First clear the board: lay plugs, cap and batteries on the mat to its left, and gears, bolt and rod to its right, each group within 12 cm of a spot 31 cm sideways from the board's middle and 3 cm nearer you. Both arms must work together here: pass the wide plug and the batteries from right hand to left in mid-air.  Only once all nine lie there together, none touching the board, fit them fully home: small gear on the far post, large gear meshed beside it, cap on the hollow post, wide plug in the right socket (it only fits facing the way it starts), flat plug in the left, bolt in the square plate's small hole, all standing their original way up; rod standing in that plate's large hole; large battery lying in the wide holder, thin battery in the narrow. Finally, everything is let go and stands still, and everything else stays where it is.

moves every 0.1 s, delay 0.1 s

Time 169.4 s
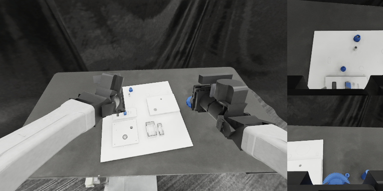C553 R546610329493548587600498509030 L463620320488577563599502516038

R469515508495497500490 L474475498507503499500
R469520508494497499490 L475473502510504498500
R469522508494497499490 L473472503512505498500
R461520513494496499490 L467474502512505498500
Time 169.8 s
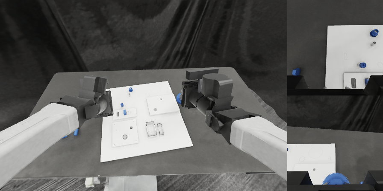C553 R537609332488548587599498515030 L454623317489579560599503515038

R467519509495496499490 L472471507513504498500
R467519509495496499490 L472472510514504499500
R466520510495496499490 L474473510515505499500
R459520514495495499490 L470476507514505499500
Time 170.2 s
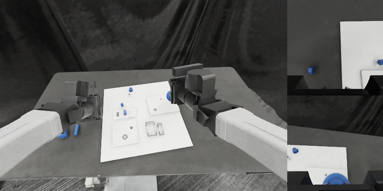C553 R526608336482548586598498522030 L443625315490580560599502514038

R465521509495496499490 L477474509514505500500
R466522508495496499490 L478474511514504500500
R466522509495496499490 L482475512515505501500
R459522513495495499490 L482478511515505501500
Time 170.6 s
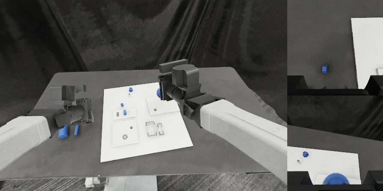C553 R513607341475547584595498530030 L434629313492580560599500512038

R466523508495496499490 L486476511514504501500
R464524507494495498490 L487475513514503501500
R463525508494495498490 L491474515515503501500
R456524512494494498490 L492478514514503502500
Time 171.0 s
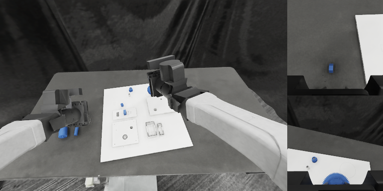C553 R504606344470547583594498535030 L431630312494579561599500511038

R464527506494495498490 L494478512513502502500
R464529504494494497490 L495475513512501502500
R463530505494493497490 L497474514512501502500
R456529510494492497490 L497473513512501502500
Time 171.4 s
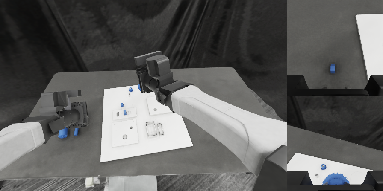C553 R493605348466546582592498540030 L430631312494579562599500510038

R465530505494493497490 L497474513512501502500
R466536502494493497490 L497474512512501502500
R468540500493493496490 L497475511510501501500
R467542504494493496490 L498478509508500501500
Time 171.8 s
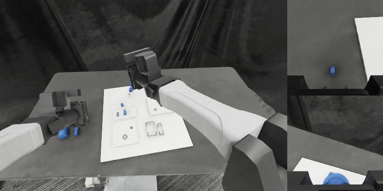C553 R484605352462546580590498544030 L429628314494575566600500509038

R471545500494493496490 L499487507505500501500
R476547496494493496490 L500495503
R481545496494494497490
R483541498495495497490
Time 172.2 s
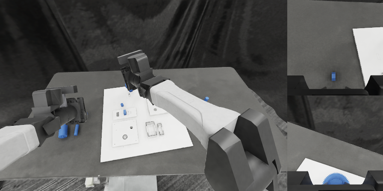C553 R478611353459548578588498547030 L429625315494571570600500509038

R485538498496496498490
R487536497497496498490
R488536496497496498490
R487537496497496498490
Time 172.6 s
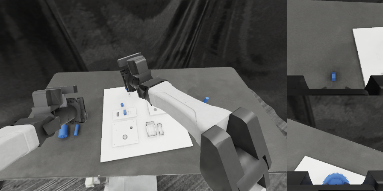C553 R477613353459549577588498548030 L429625315494571570600500509038

R488538496497497498490
R488538496497497498490
R488535496498497498490
R488533496498497498490
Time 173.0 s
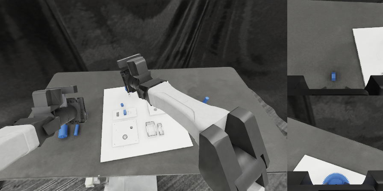C553 R477615353459550576588498548030 L429625315494571570600500509038

R488533496498497498490
R489533496498497498490
R489533497498497498490
R491531496498497498490
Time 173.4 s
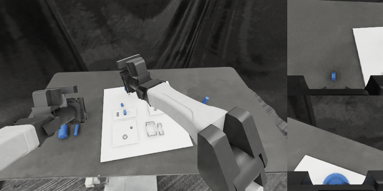C553 R475619353458550576587498550030 L429625315494572569600500509038

R495523496498498499490
R498509498
R500496502
R499490504
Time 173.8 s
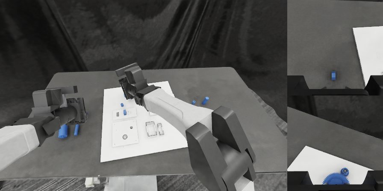C553 R474625352458552574586498551030 L429625315494572569600500509038

R500492503
R501494501
R502495501
R502495500
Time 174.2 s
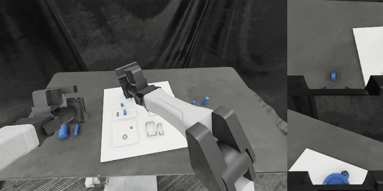C553 R474624352457551574586498551030 L429625315494572569600500509038

R502495500
R501495500
R501496500
R500496500
R500496500 L499503502500500499492
R500497500 L498504504500500499492
R500499500499500500490 L498509508
R500501500 L497514512
R500501500 L497514510
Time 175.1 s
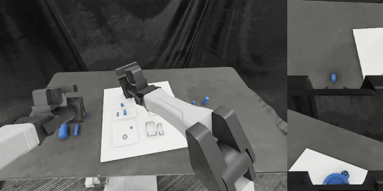C553 R474624352457551574586498551030 L429626316494572569600500509030

R500503500 L497513511
R500504499499500499490 L497509513
R500506499 L498507515503500500500
R500506499 L498507515503500500500
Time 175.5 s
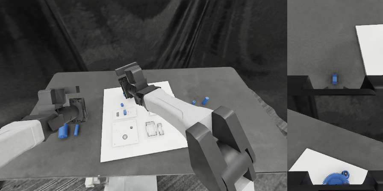C553 R474624352457551574586498551030 L428630318493574567600500510030

R501507500 L498505512503500500500
R501508500 L498505511503500500500
R501509500498500499490 L498506511503500500500
R501510500 L498508512503500500500
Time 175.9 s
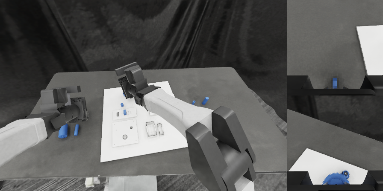C553 R474624352457551574586498551030 L428631320493574567600500510030

R500510499 L498507511
R500510499 L498505509
R500510499 L498502508503500500500
R500510499 L498500508503500500500
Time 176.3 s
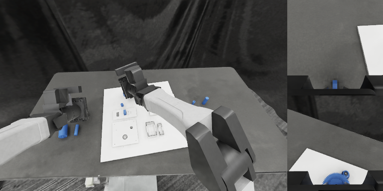C553 R474624352457551574586498551030 L428632320493574567600500510030

R500510499 L498501507
R500510499 L499501507
R501510500 L499502505
R501509500 L500502503
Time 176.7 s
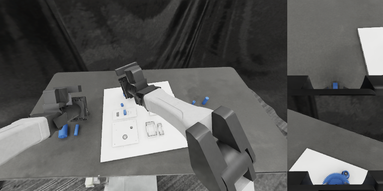C553 R474624352457551574586498552030 L427633322493572569600500510030

R500509499
R500508499
R500505500
hold
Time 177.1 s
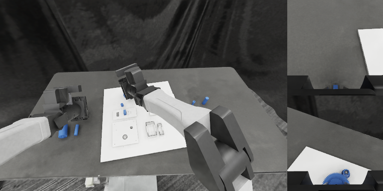C553 R474626352457552574586498552030 L427633323493572570600500510030

hold
hold
hold
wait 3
L500500499500500500470
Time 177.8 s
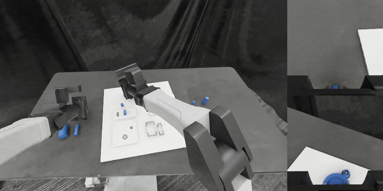C553 R474626352457552574586498552030 L427632323493572570600500510030

R500502499 L500499500500500500470
R500505500 L500499500500500500484
R501508500 L500499500500500500494
R501510501 L500499500500500500494
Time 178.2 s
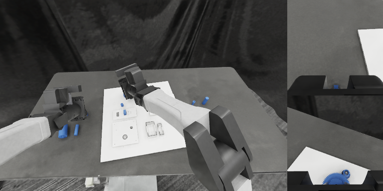C553 R474626352457552574586498552030 L427632323493572570600500510007

R501512501 L500499500500500500494
R500512500
R500512500
R500509501
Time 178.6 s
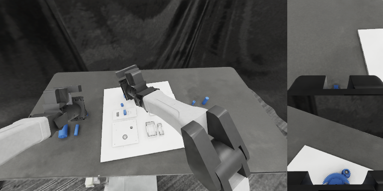C553 R474629352457553573586498552030 L427632323493572570600500510007

R500505500
R500503500
hold
hold
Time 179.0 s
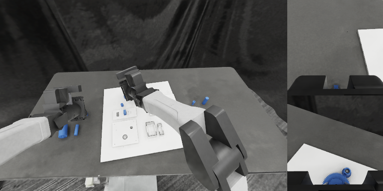C553 R474630352457553573586498552030 L427632323493572570600500510007

hold
R500497500501500500528 L500497500
R500493500501500500528 L500495500
R501483500501501500526 L500489500
R502472499501501500506 L500484498
R511462497500502500500 L501474497
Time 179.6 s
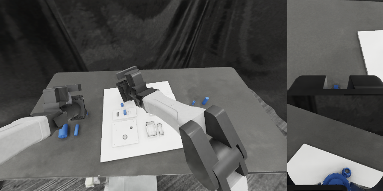C553 R474631352458554573586498552056 L427631324493571570600500510007

R519450496500504500500 L503465496
R531445494501507501500 L508460495
R542441493501509501500 L514458495500499500494
R543446494502509502500 L514466493
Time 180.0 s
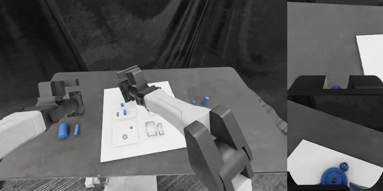C553 R481625350461557572587498549056 L428621325494571570600500509007

R546459492501511501500 L521476492497498499494
R548475488499511500500 L525484489496497499494
R550484484498512500500 L526486489496496500494
R539482489499510500500 L518488491497495500494
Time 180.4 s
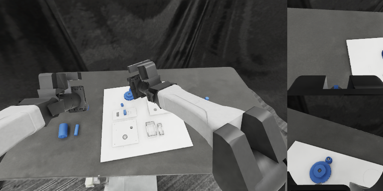C553 R492623347466560572590499544056 L435618324496573568600498507007

R540476492501510501500 L519489492498495501494
R542470494503511501500 L521490493498494501494
R549471490502512501500 L527491493497494501494
R540470494504511501500 L523492494498495500494
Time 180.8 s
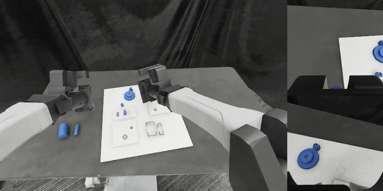C553 R503625343472564571593500537056 L443616324496575566600498508007

R541472494504511501500 L522495494497494500494
R542475492503511500500 L521501493496493501494
R547477490502512500500 L525503492495493501494
R540474495504511500500 L522505493495494501494
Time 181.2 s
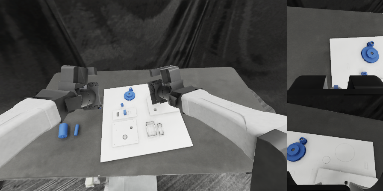C553 R515625341477566571595500530056 L452613324496575566600497509007

R541475494503511500500 L520510492494494501494
R542477491503511499500 L517512492494493501494
R548479487502512499500 L520512493494494502494
R541479490502510499500 L516510493495495502494
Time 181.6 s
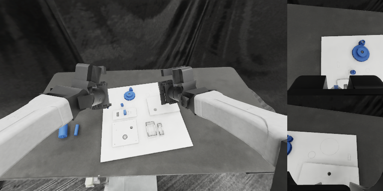C553 R526625339483568572597500523056 L460614323496577563599496511007

R541480490502510499500 L513512494496495502494
R542482489501510499500 L509514494496494502494
R546485484500511498500 L509517495496494502494
R539484487501509498500 L508515495497495502494
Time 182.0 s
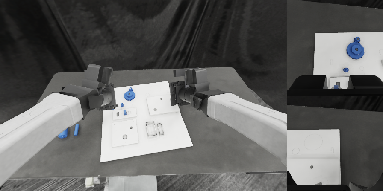C553 R539625337490569572599500514056 L465617323495579562599496512007

R535485488501508498500 L505516495498496502494
R530486488501507498500 L502515496498496502494
R529487488501506498500 L500517497498496502494
R528487489501506498500 L500519497499497503494
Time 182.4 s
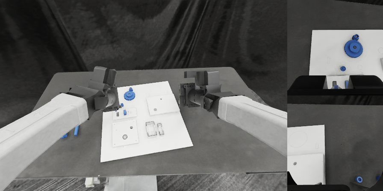C553 R548626335495571571600500507056 L467619323495580560599496513007

R523485491502505498500 L500518497499497503494
R518485492502503498500 L500517497500497502494
R515485492503503498500 L500518496499497502494
R514485493503502498500 L499519496499497502494
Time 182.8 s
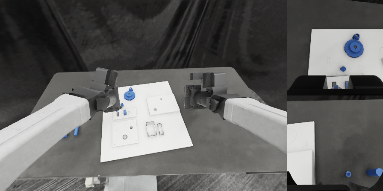C553 R553628333498572569600500503056 L467620323495579561599496513007

R514484494503502498500 L499519496499497502494
R514483496504502498500 L499519495499498502494
R514483496504502498500 L499519495499498502494
R512483496504502498500 L499518495499498502494
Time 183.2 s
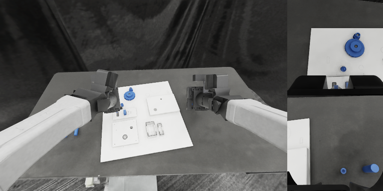C553 R556630332500573568600499501056 L467622323495579561599496513007

R509481498505501498500 L499516496499497502494
R507479500505501498500 L499515496499497503494
R506478500505501498500 L499514496499498503494
R506478501506501498500 L499514495499498502494
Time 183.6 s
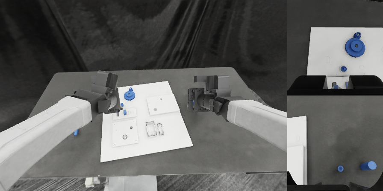C553 R556630331500574568600499500056 L467622323495579561599496514007

R506478501506501498500 L499513495499498502494
R506480500505501498500 L499511496499498502494
R505487501503501498500 L499507498
R503496500 L499502500
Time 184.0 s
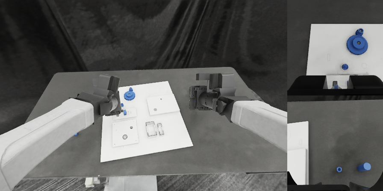C553 R557624331501570571600498501056 L467626322493580560599498515007

R502502500
R501503500
R501503500
R501503500
